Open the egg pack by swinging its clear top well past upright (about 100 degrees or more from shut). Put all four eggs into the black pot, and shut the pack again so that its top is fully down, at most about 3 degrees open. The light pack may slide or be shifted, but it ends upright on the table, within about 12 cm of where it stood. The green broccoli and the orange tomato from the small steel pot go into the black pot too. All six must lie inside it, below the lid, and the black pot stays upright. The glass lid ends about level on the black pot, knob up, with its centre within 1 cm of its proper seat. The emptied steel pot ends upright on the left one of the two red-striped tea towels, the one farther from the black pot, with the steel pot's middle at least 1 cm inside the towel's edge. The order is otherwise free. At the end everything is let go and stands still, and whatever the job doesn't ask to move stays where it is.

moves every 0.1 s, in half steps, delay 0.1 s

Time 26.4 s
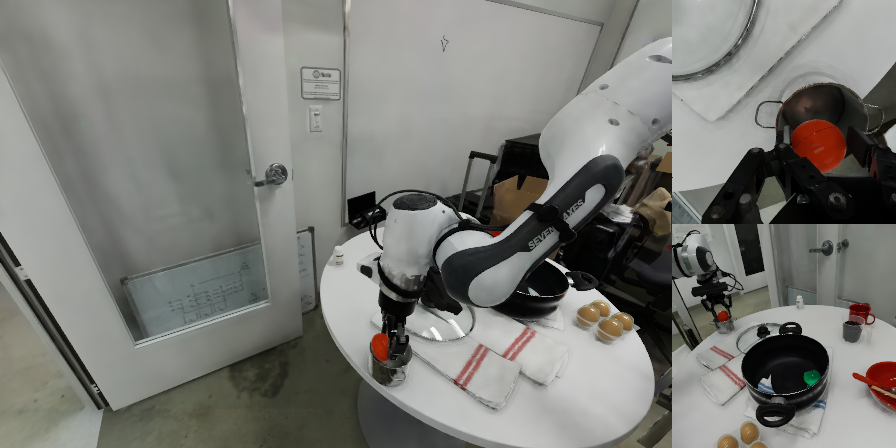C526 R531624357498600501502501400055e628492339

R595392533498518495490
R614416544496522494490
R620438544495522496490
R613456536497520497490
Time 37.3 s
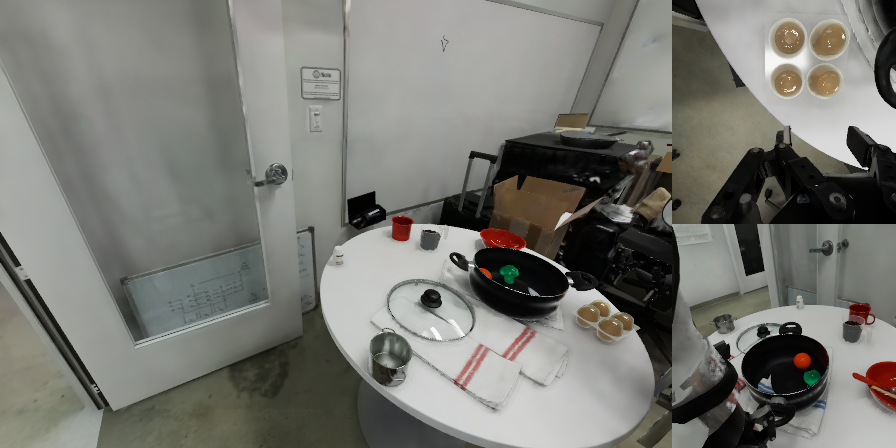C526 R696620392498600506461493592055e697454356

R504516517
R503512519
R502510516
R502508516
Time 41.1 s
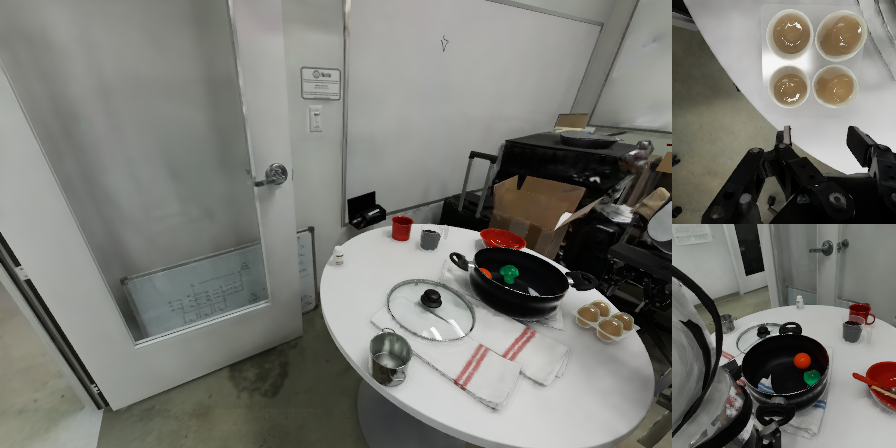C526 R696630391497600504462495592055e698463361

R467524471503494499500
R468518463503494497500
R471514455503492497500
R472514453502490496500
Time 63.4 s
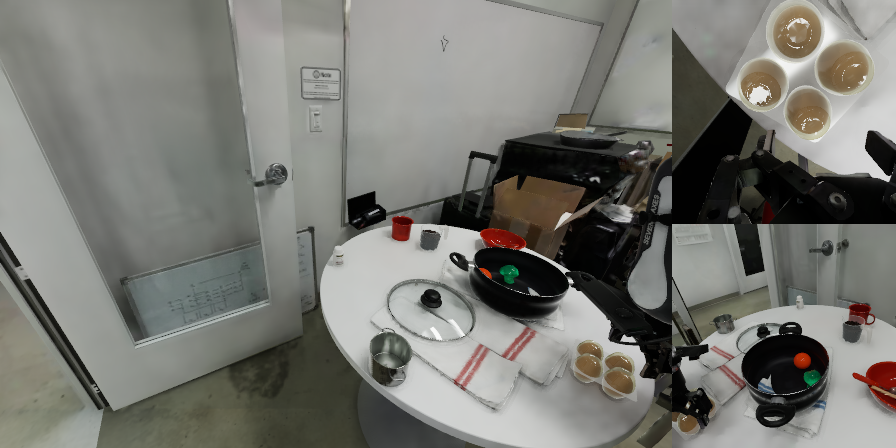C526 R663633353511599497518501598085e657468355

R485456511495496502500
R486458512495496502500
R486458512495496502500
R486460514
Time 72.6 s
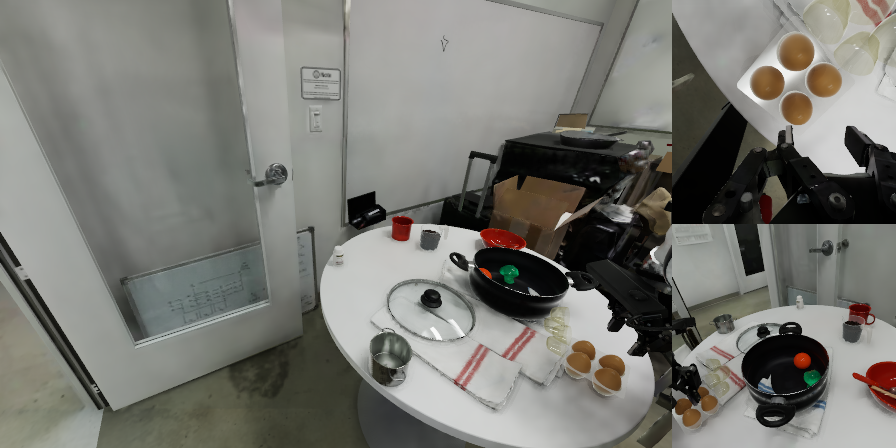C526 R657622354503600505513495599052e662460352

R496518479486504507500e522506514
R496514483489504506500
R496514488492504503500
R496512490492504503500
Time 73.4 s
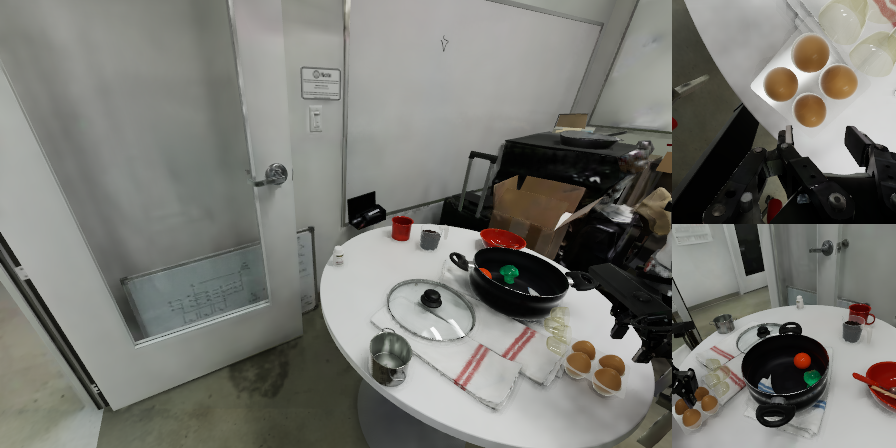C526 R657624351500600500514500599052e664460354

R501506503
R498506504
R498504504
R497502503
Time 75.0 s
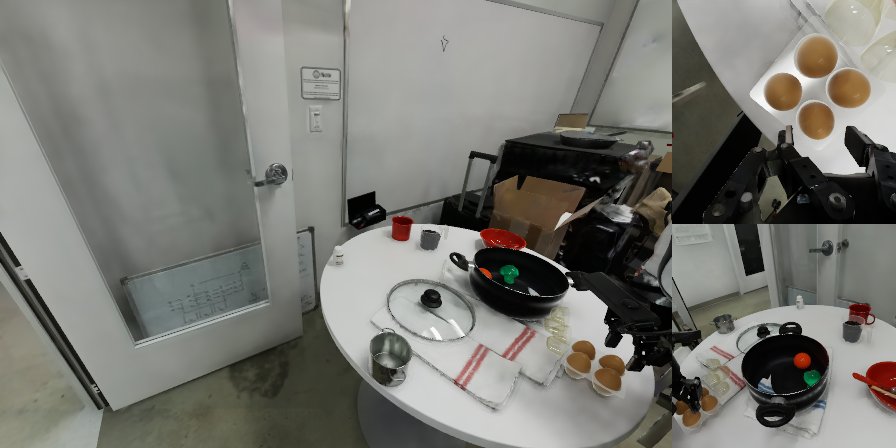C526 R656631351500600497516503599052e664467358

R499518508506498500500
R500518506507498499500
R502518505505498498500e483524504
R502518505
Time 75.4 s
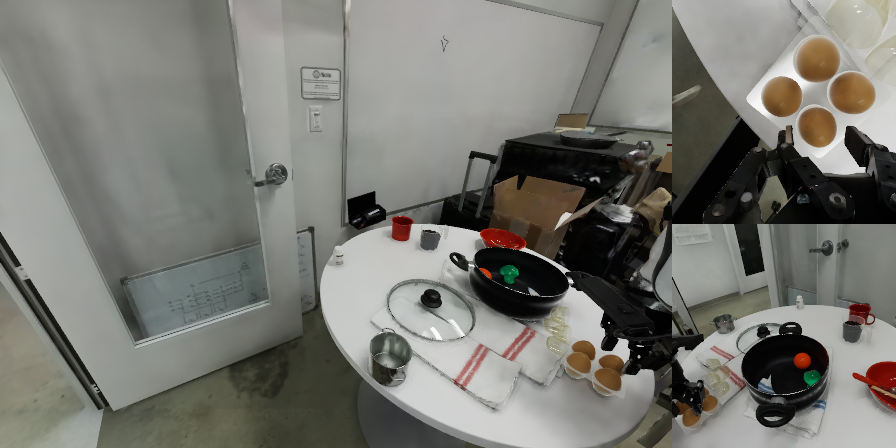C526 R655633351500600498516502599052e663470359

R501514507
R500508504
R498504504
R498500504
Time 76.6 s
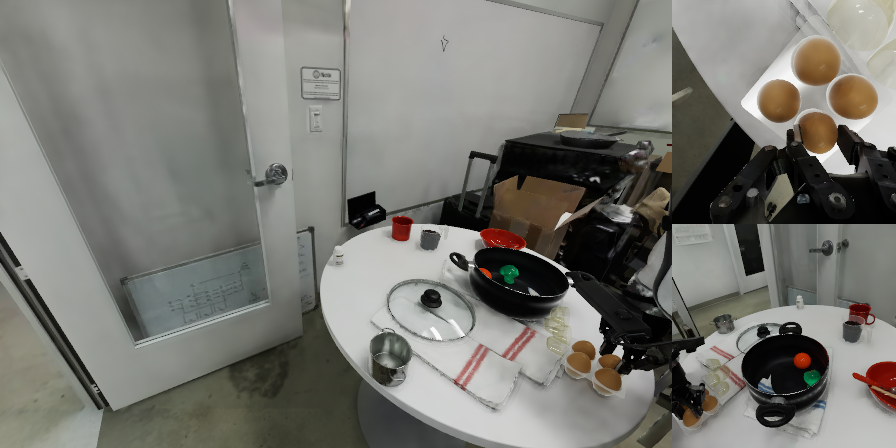C526 R655635352500600500515500599037e662472359

R503498499500500500464
hold
hold
hold
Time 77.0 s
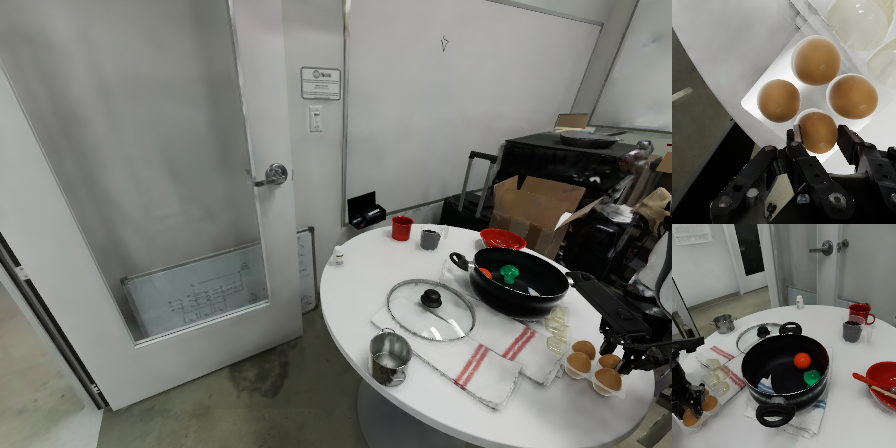C526 R656635351500600500515500599037e662471359

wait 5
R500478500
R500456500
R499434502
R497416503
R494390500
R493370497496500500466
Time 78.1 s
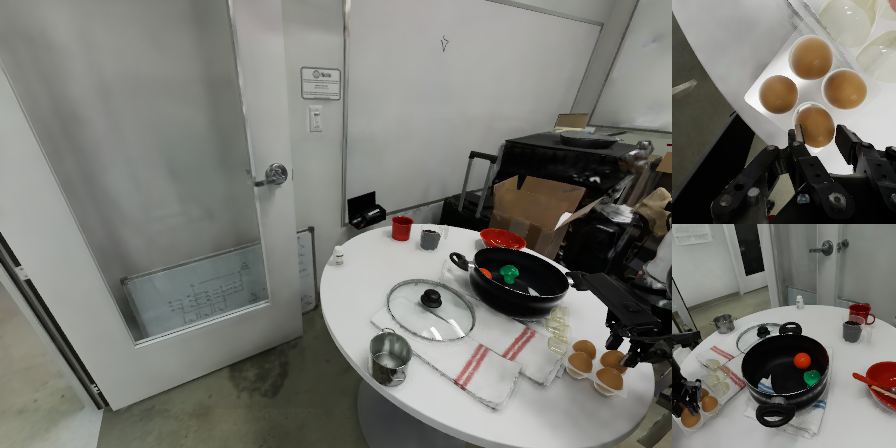C526 R657628352500600501514499599027e663463354

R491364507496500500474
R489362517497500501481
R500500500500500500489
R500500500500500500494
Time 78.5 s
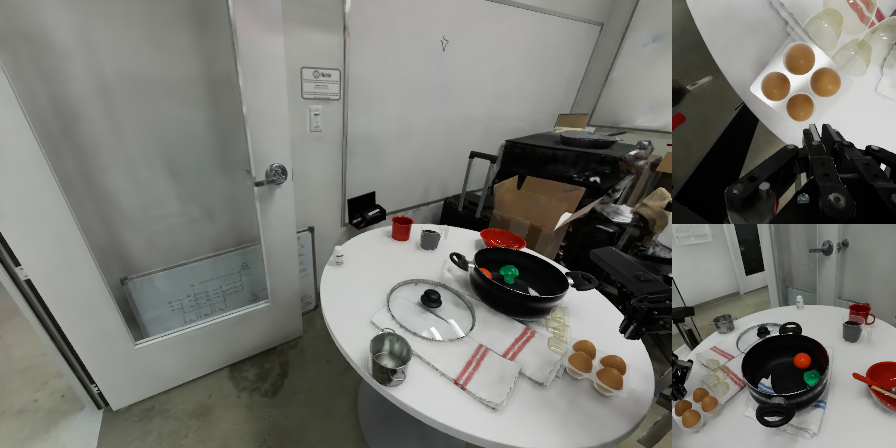C526 R655612355500600501515499599000e664449345

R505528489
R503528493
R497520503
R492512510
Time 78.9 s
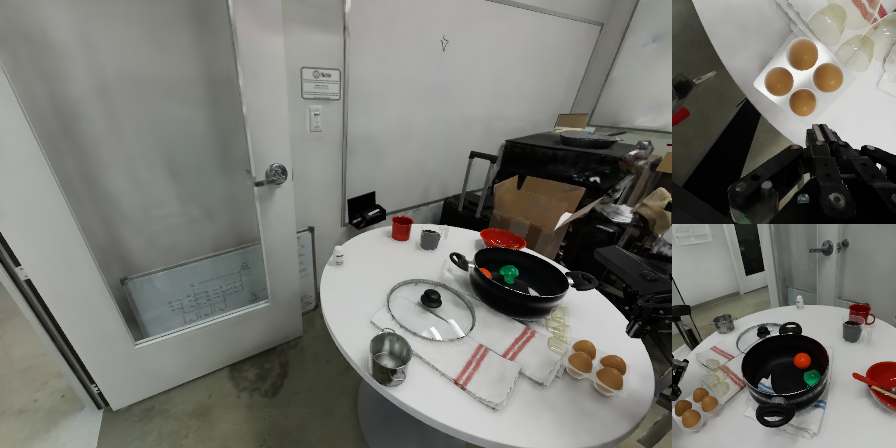C526 R657614352502600500515500599000e664448344

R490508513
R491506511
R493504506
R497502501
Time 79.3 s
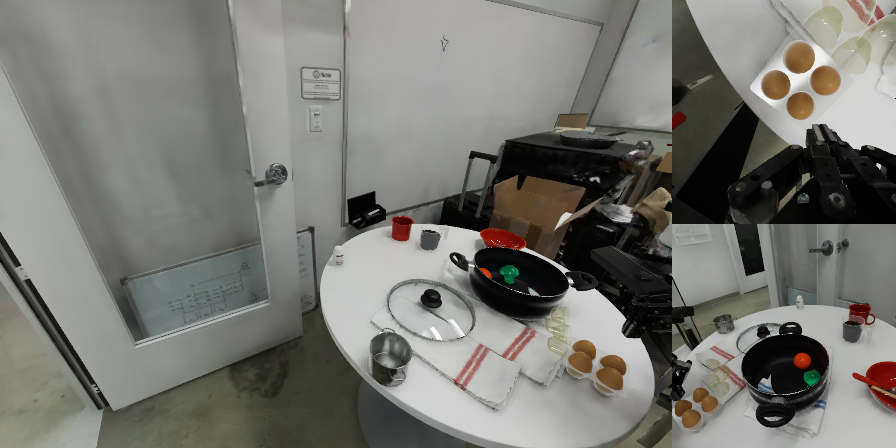C526 R656615354501600500516500599000e664449345

hold
hold
hold
hold
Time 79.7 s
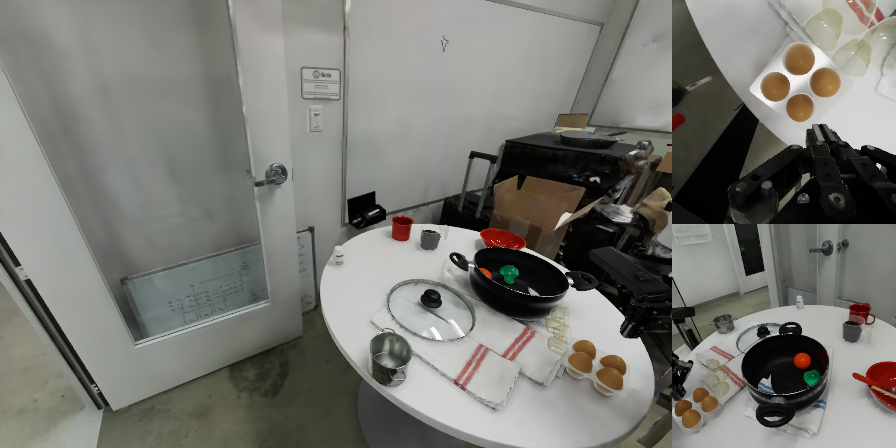C526 R656616354500600500515500599000e665449346

hold
R502520496500496500540
R503538493500492500540
R502550490499492502540
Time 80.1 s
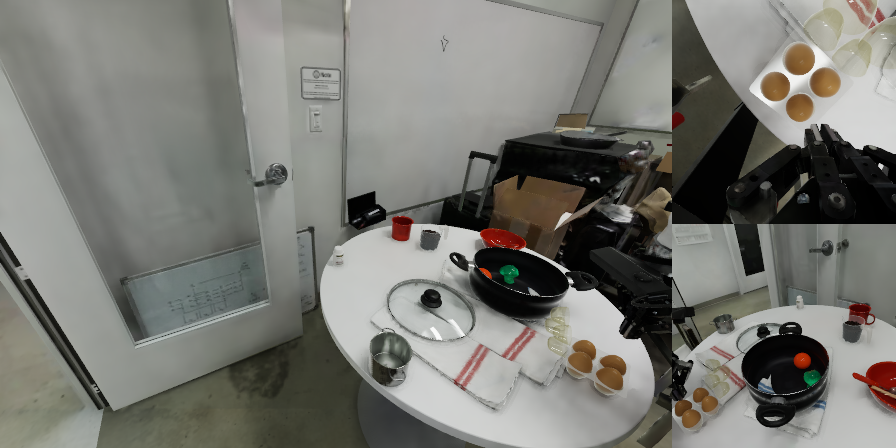C526 R657617353501600501513499599017e664452348

R499554491497492501539
R499552493497492501531
R496540498499494502522
R496532500499494502514
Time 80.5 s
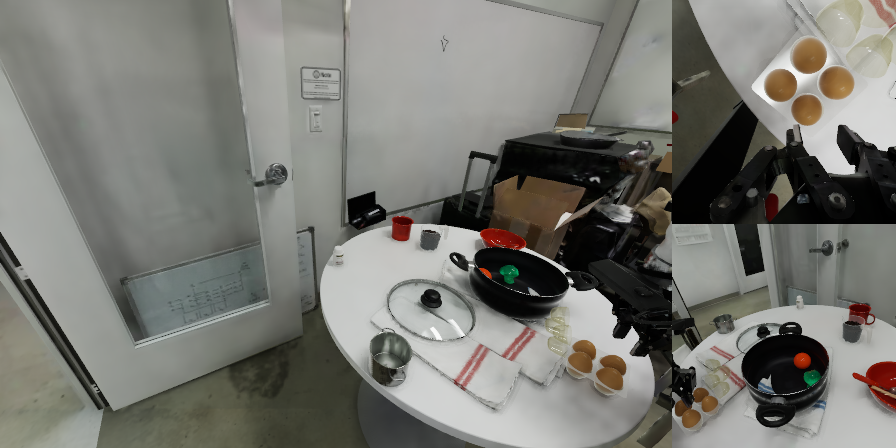C526 R657623352501600500511500599046e664458352

R498528499499494502505
R500526500499494502500
R502524501499494502500
R502526501
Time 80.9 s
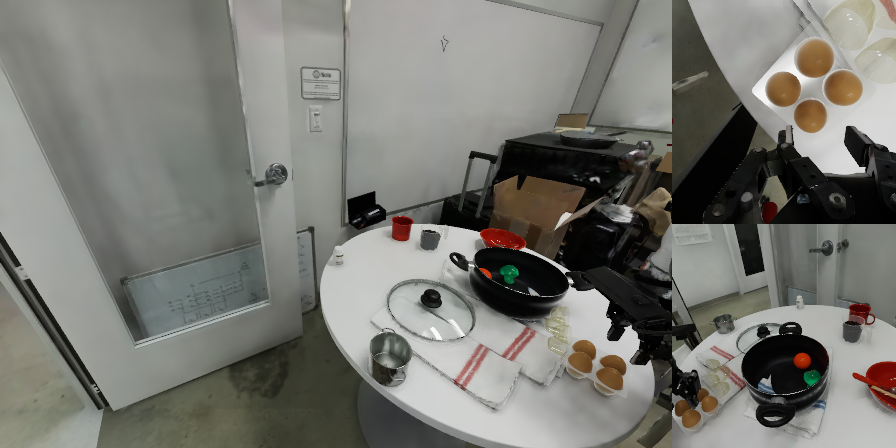C526 R656626351500600500509500600052e663462354

R504520502
R503516503
R503510503
R503506503
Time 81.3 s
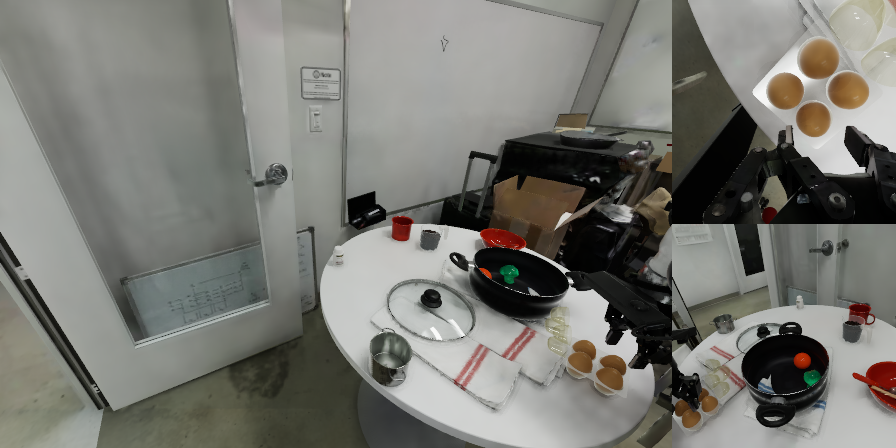C526 R656628351500600500508500600052e663464356

R503504503
R503504503
R505504504
R504502502
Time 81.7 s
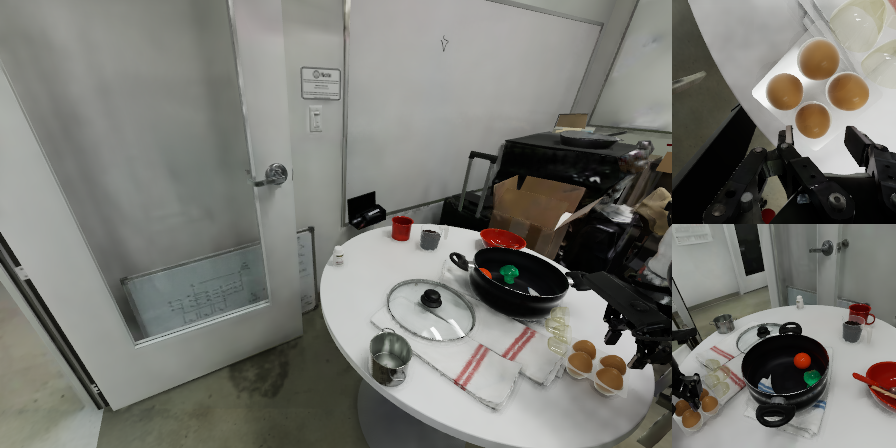C526 R656629351500600500506500600052e663465356

hold
hold
hold
hold
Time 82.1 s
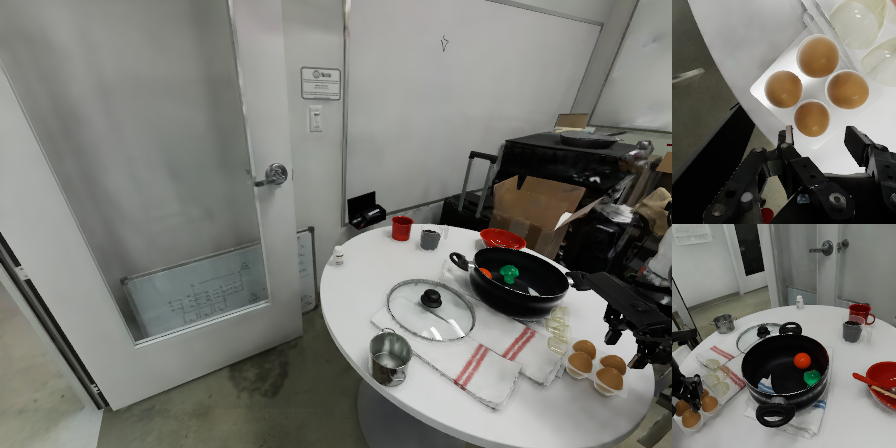C526 R657629352500600500507500600052e663465356

R501512498
R501524498
R501530498
R501532498
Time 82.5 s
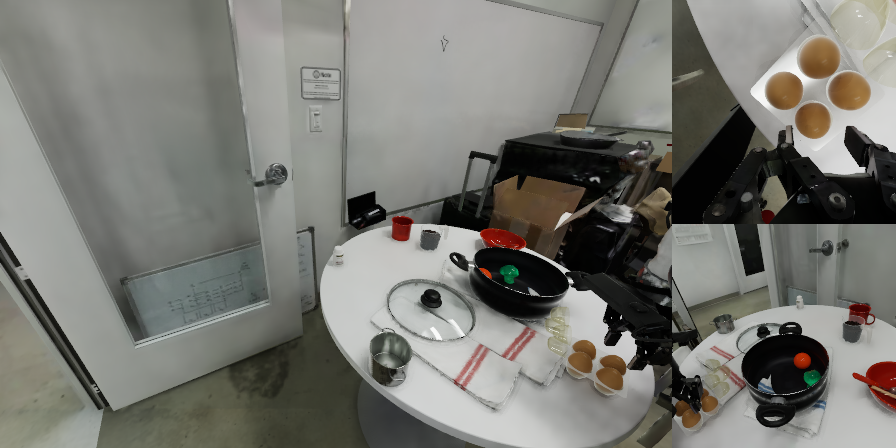C526 R657630351500600499507501600052e663467357

R500528500
R500524500
R499522502
R499522502
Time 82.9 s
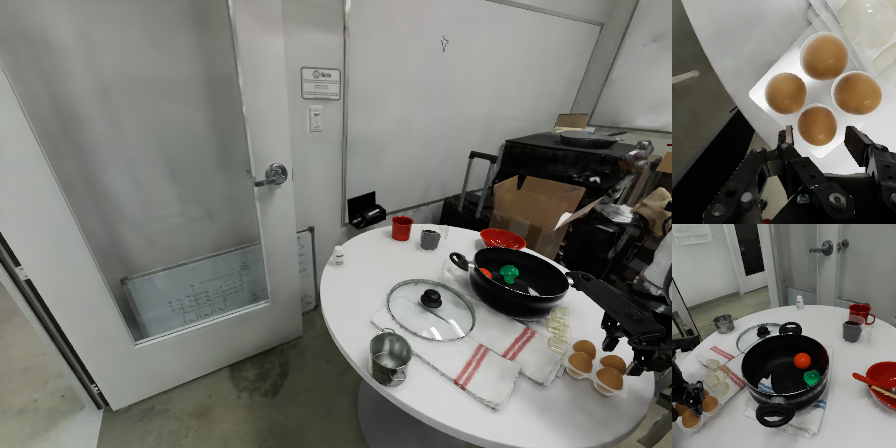C526 R657634351500600499507501600052e663471359

R499522502
R501516503
R501510503
R501506503e492504499
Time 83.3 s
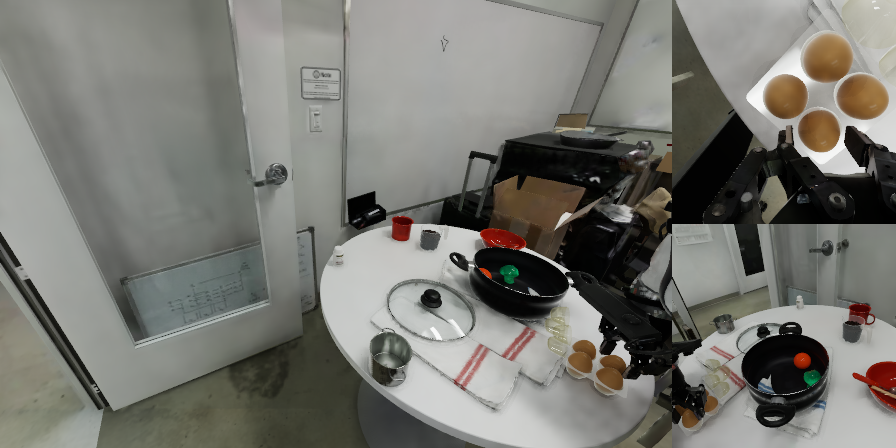C526 R657637351500600499507501600052e662474360

Re491500496
hold
hold
R497498497501498498460
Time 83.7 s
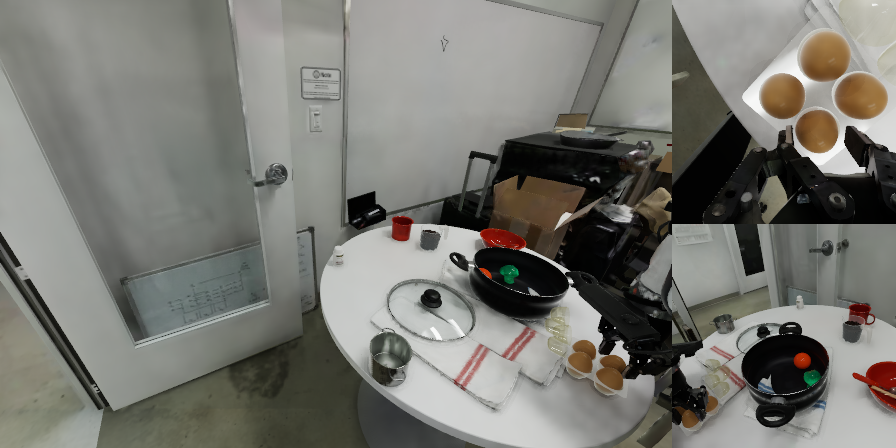C526 R657637352500600499507501600052e662474360

R497498497501498498460
R499498497500498500460
R500498496498500499461
R502500496498500499462
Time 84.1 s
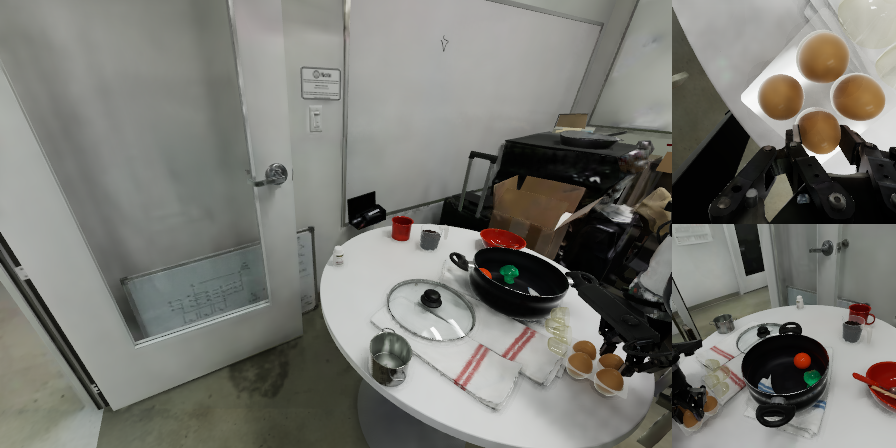C526 R657637352500600501507499600039e661474360

R502500496497500501462
R502500496
R502500496
R502500496
R502500496
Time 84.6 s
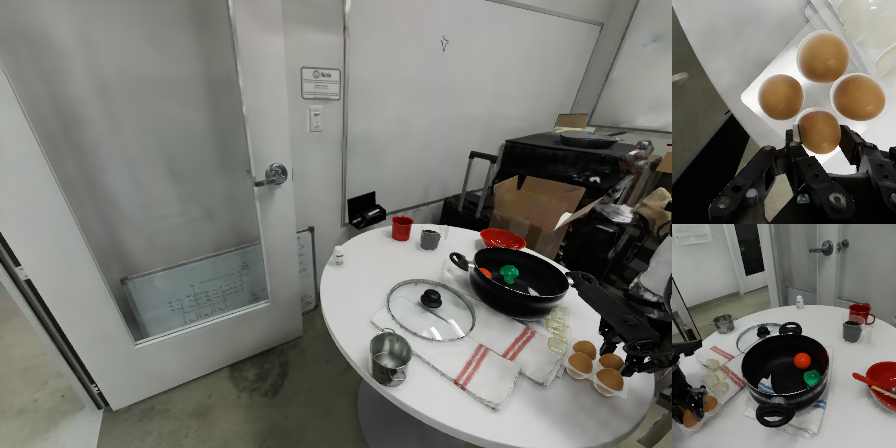C526 R657637352500600500506500600039e661474360

R502500496
R502500496
R502500496
R502500496
R502500496
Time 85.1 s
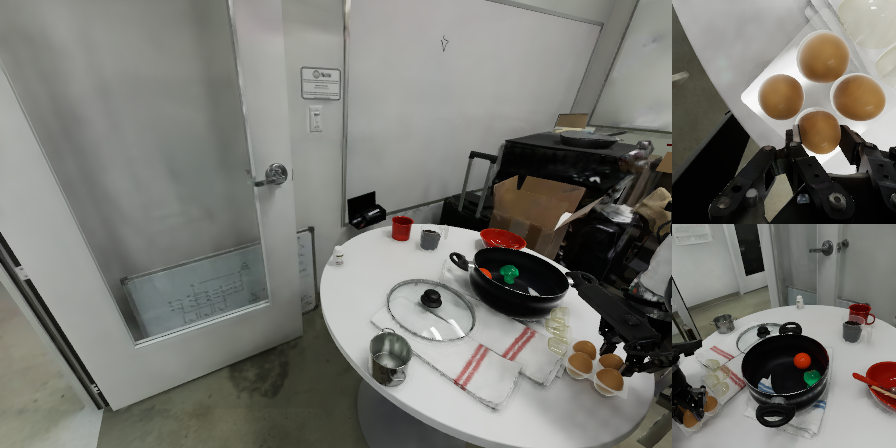C526 R657637352500600500506500600039e661474360

R502500496
R502500496
R502500496
R502478496
R502458496
R502434496
R499414502
R497386503
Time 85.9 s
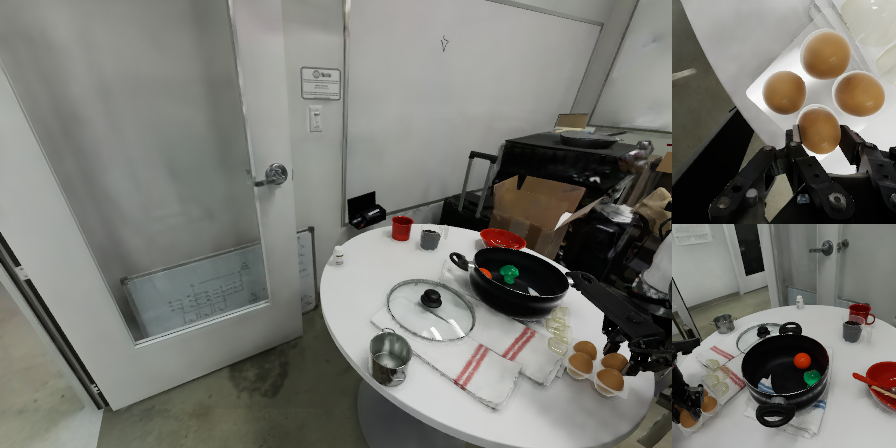C526 R657633351500600499506501600039e662468357

R497364503
R492352508
R490346513
R474360541504496500490
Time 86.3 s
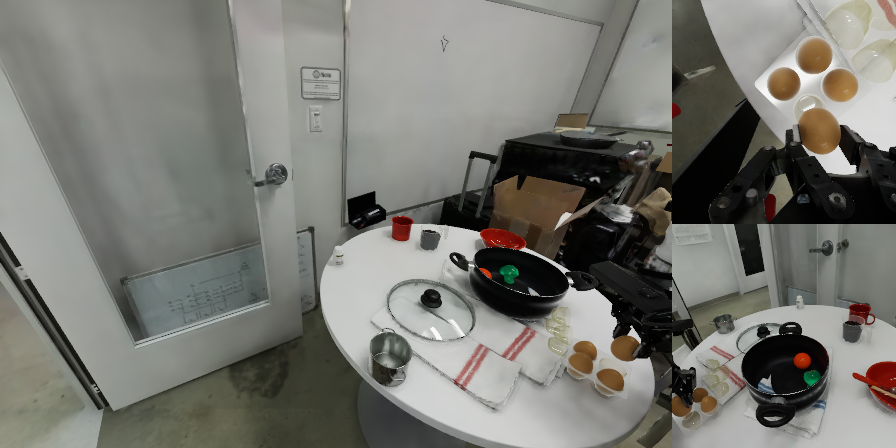C526 R657618352500600497507503600039e664452346

R457374567504492500490
R447410584506488500490
R440440592506486500490
R441468590504486502490
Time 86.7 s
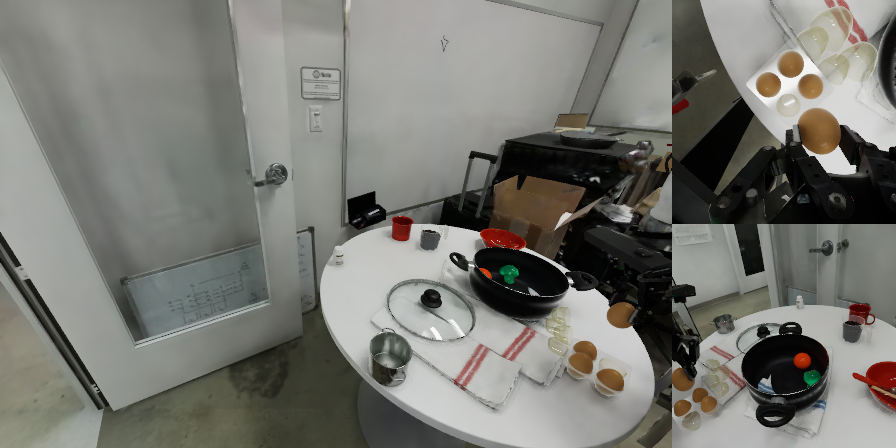C526 R651603361500600499503501600039e664438331

R446488592502486501490
R446496597502486501490
R448502598502486501490
R446506599502486501490
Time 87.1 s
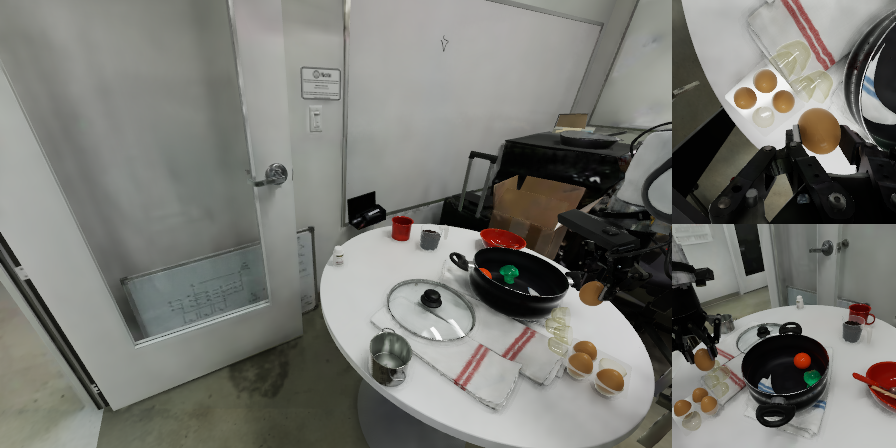C526 R644601375500600498498502600039e661437328

R444508598503486499490
R442510597503486499490e457538521
R439510598503486499490
R435510598502484501490
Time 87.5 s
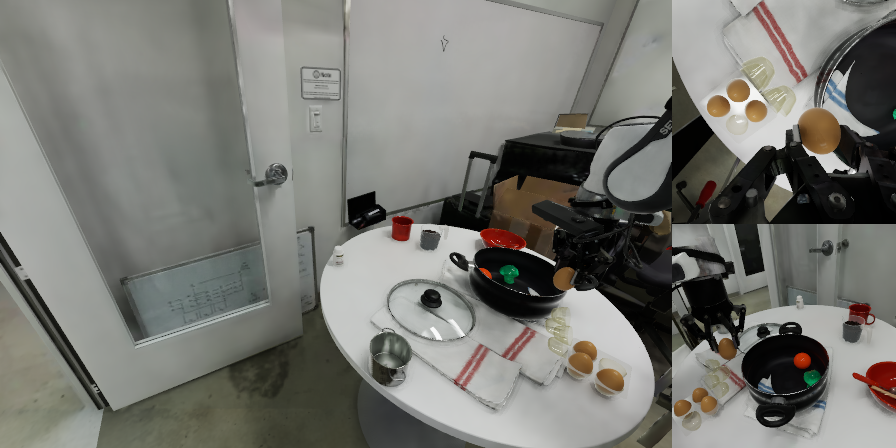C526 R638601386500600498494502600039e659440331

R436510595502484501490
R437514597502484501490
R439518598502484501490
R440520596502484501490
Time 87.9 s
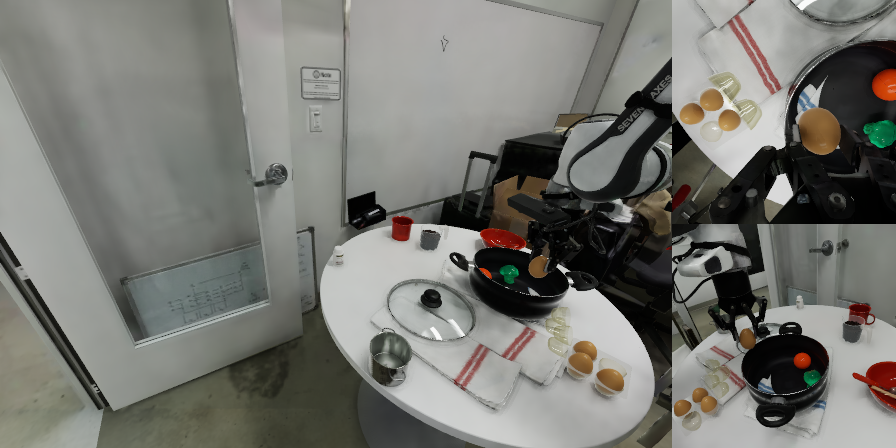C526 R631601398500600499488501599039e655445334

R444544587502486501490
R450564579502486501490
R454578568502488501490
R462594549501490503490
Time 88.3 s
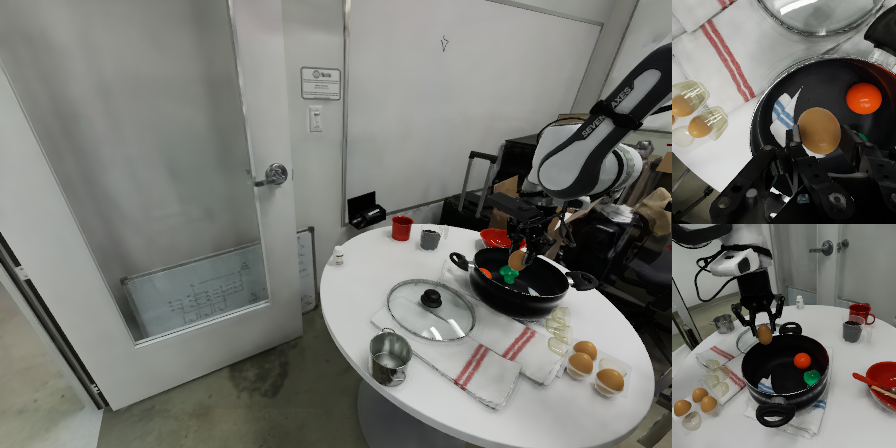C526 R626606408501600499484501599039e651453339

R466604534501492503490
R468606524500494504490
R470600520502496505490
R468590519503496508490
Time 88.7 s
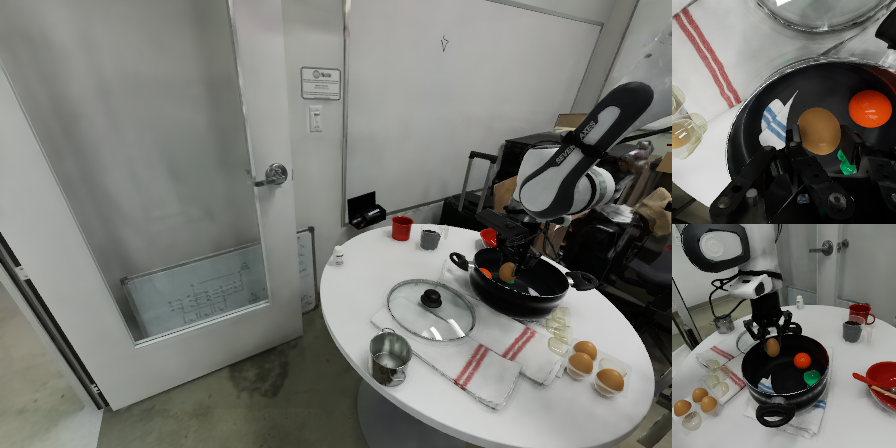C526 R626620410504600497482503598039e647463345

R468576519505496509490
R468562519505498509490
R469550517505498509490
R467542517505498509490
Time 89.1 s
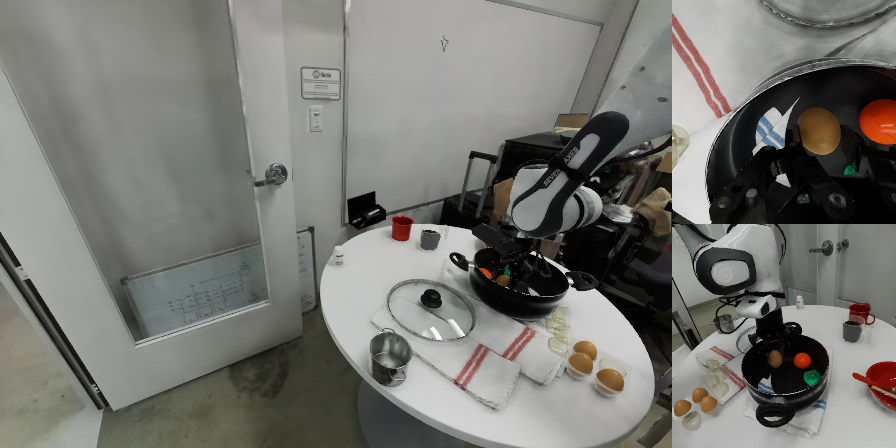C526 R626629410504600497481504598039e646471349

R468532515505498509490
R469528513505498509490
R469526511505498509490
R471528512504498510490
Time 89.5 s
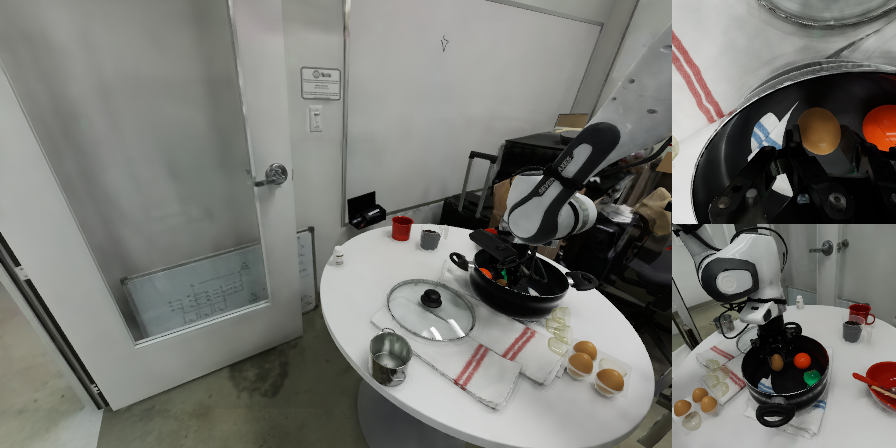C526 R625632411504600497481503598039e645474350

R472528510504498510490
R472528510504500510490
R474522511505498509490
R472516510505498509490
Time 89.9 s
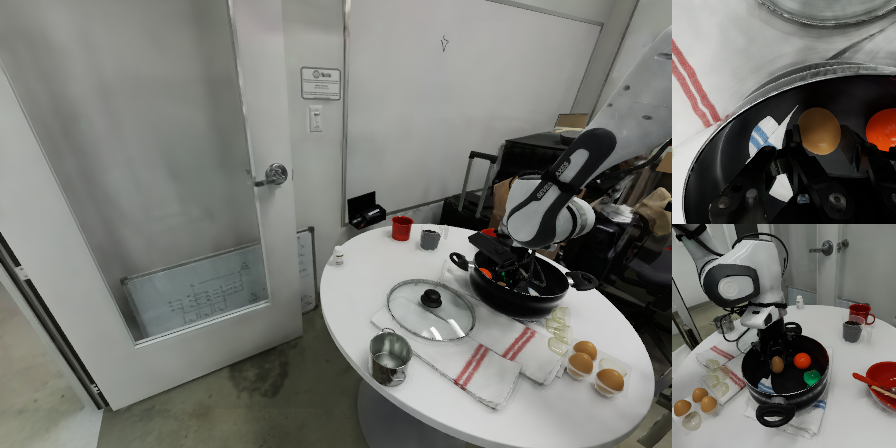C526 R625635411504600497481503598039e645476351

R470512509505498509490
R470508509505498509490
R470508509505498509514
R473508508505498509513
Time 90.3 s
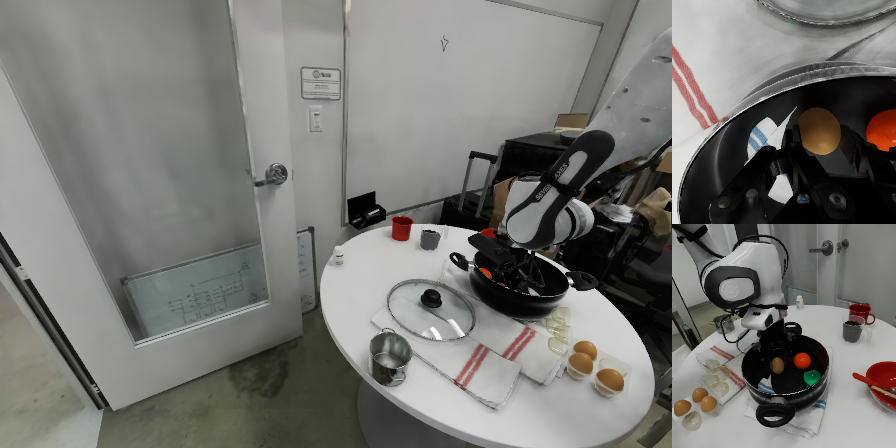C526 R625635411503600498481502598039e645477351

R478508506503500508513
R488508504502500505506
R494504504
hold
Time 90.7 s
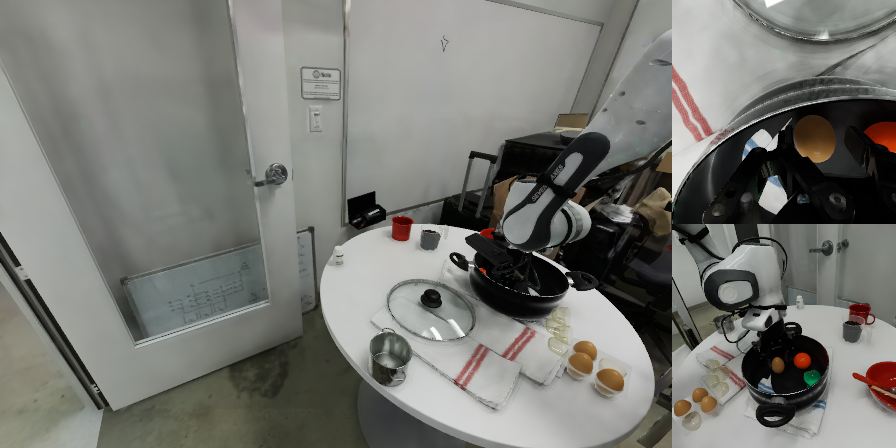C526 R622636412500600500481500598051e645478352

hold
hold
hold
hold
